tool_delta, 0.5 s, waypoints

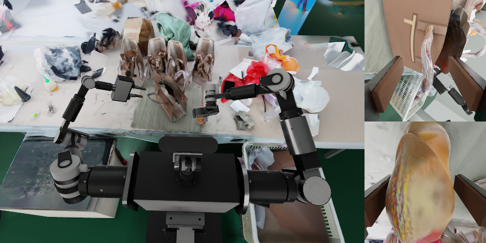R 128 1082 683, -6 92 39, -98 1 -17, 60. L -240 927 744, 79 56 24, 45 -81 38, 46. Camera 1160, 0 86 51, 100 0 0

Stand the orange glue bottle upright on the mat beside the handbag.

R498600501482498461489 L500500500500500500499
